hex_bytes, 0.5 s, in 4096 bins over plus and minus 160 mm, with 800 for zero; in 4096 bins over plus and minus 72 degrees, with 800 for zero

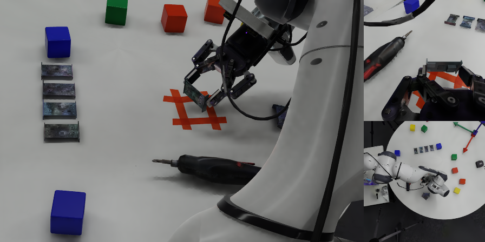R 164 641 715, -61 58 -53, -62 6 78, 63. Camera 701, 14 71 69, 98 -20 0

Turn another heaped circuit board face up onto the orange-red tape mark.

7927FE8448007FD802B95
